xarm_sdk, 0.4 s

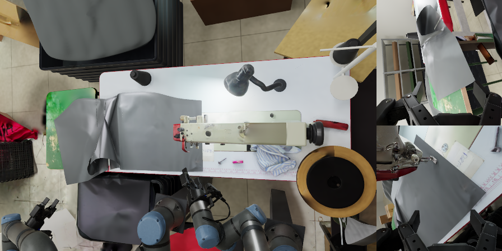R 229 153 118, 52 49 -70, -51 -48 -71, 80. L -40 864 101, 87 -32 -38, -35 13 -93, 80. Camera 464 -140 1218, -3 29 -96, 13 -95 -29
right.set_servo_cartesian([229.5, 153.1, 118.4, -134.5, -0.4, -46.7])
right.set_gripper_position(776)
left.set_servo_cartesian([-40.3, 864.5, 100.9, -112.2, 0.1, -110.3])
left.set_gripper_position(778)

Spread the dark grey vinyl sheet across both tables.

finish()
